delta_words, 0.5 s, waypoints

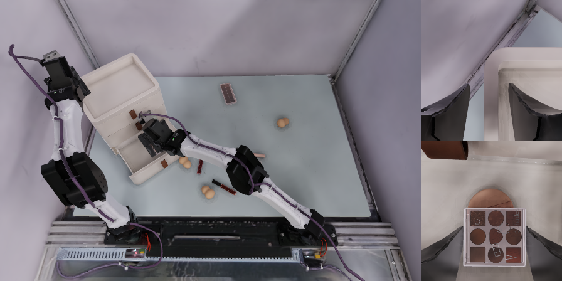R -241 906 533, -50 65 57, 75 0 66, 69. L -503 677 609, -53 51 68, 79 -1 61, 45. Camera 949, -2 86 51, 100 2 0

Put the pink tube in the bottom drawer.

R up 16 near 2 tipleft 1 open 10 L tipaway 0 close 1
